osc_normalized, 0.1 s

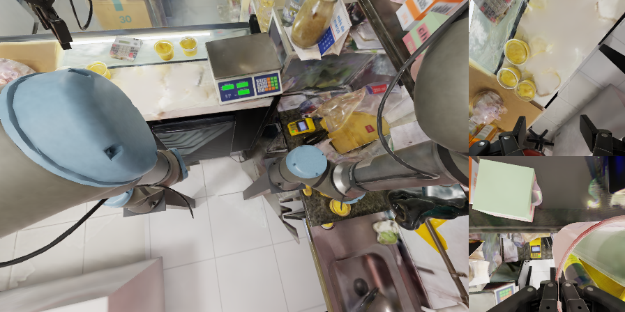R 245 -665 512, -9 -4 -100, -100 -4 9, 4. L 436 410 342, 2 36 -93, -80 -55 -23, 71. Camera -116 4 751, 29 -12 -95, -15 -99 8

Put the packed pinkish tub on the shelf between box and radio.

[0.003, -0.094, -0.010, 0.000, 0.000, 0.000, 1.00, 0.000, 0.000, 0.000, 0.000, 0.000, 0.000, -0.61]
